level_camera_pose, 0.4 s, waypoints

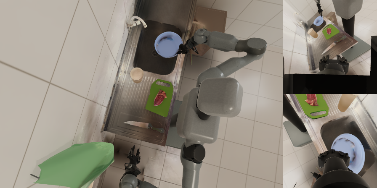R 313 1384 639, -35 94 -2, -73 -25 63, 2. L -41 1287 -144, 12 77 63, 67 40 -62, 43. Camera 1578, 0 98 20, 100 0 0
R578846410465594498427475563002 L490822214512577563567540438043

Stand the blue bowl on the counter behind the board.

R593831398466594491412472540000
